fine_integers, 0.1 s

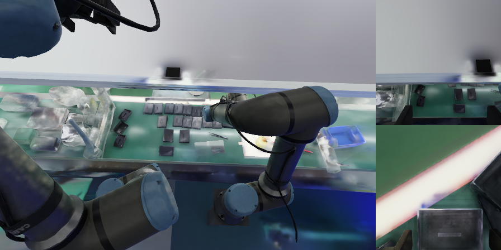R 553 -294 22, 23 -14 -96, -52 -85 0, 88. L 264 177 741, 50 1 -87, -1 -100 -2, 88. Camera -135 -45 1023, 49 1 -87, 4 -100 1
55329,-29403,2217,29252,-8180,4082,8760,26407,17664,74052,-30233,246,-8025,8759

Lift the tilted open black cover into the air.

55715,-29686,1337,29272,-8178,4080,8760,26405,17662,74054,-30233,245,-8026,8760
